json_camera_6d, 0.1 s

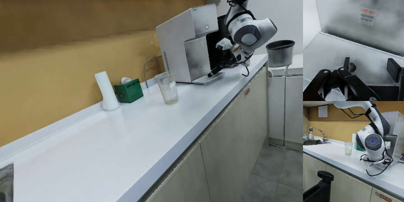R 351 -161 883, -46 47 76, 60 -46 65, 61. Camera 254, -26 -91 -31
{"arm": {"position": [0.351, -0.161, 0.883], "rotation": [-0.652, -0.754, 0.073, 0.605, -0.460, 0.650], "gripper": 0.061}}

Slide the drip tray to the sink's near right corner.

{"arm": {"position": [0.381, -0.122, 0.863], "rotation": [-0.691, -0.715, 0.106, 0.587, -0.469, 0.659], "gripper": 0.062}}
